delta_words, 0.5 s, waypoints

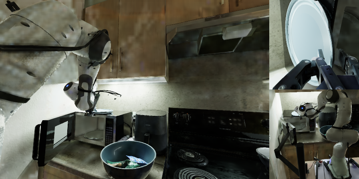R -331 137 916, 20 57 80, -14 82 -55, 33. Camera 423, 0 -7 100, 100 -2 0

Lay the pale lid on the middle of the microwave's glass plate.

R right 1 away 1 close 33
